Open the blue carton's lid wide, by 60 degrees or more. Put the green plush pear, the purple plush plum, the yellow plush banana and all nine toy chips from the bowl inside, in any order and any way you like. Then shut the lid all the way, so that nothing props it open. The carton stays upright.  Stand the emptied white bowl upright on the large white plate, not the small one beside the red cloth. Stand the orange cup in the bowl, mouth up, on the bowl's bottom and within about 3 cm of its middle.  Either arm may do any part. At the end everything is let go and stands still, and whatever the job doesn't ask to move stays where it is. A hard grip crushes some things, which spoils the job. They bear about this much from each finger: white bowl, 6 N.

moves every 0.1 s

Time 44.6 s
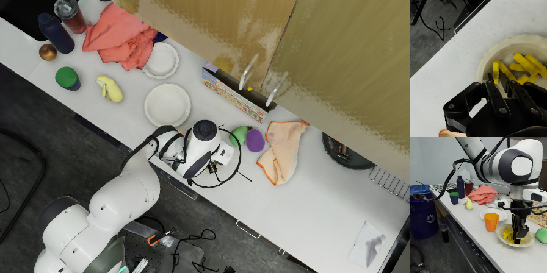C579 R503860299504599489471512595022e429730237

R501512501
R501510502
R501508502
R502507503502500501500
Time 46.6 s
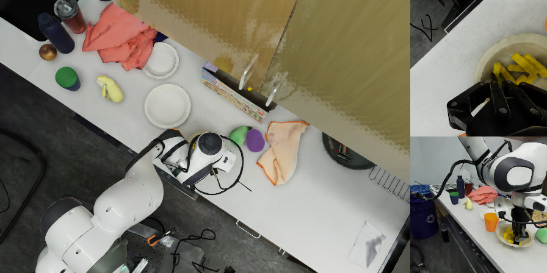C579 R503863300500600500470499595009e430730235

hold
R498491500
R496482498
R496466498
R497453497
R497445496
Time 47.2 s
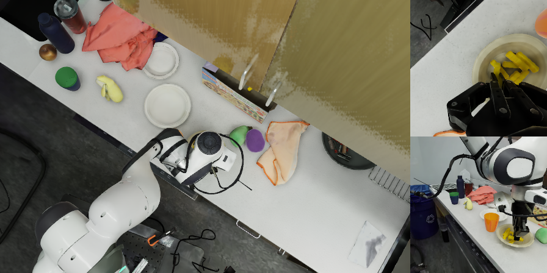C579 R502857301500600503470497595009e428728232

R500441496
R502452495497501500491
R503463494496501499491
R504479492495501499491
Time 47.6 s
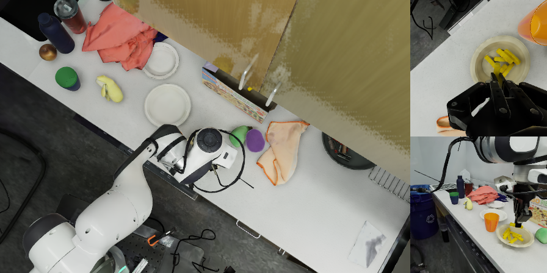C579 R502843302499600505469495595009e424725226

R504490491494502499491
R504495492494502499491
R504496492495502499491
R504496493495502499491
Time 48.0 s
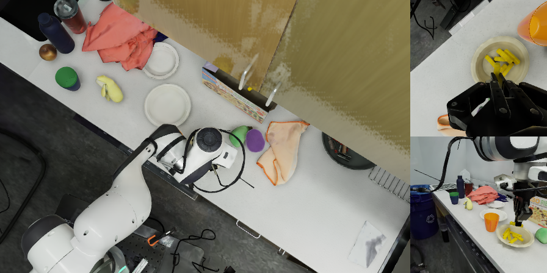C579 R502842302499600504468496595009e423725226

R504496493495502499491
R504496495496502500491
R503497497497502500491
R502498499
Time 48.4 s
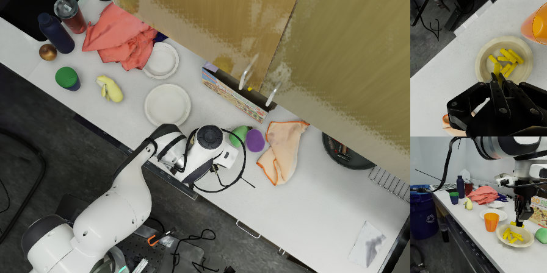C579 R503841300500600500470500595009e423725226

hold
R500502501
R500502501
R501502501
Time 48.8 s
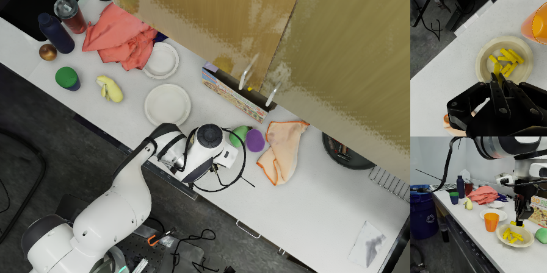C579 R502841300500600500470500596009e423725226

R501502501
hold
hold
hold
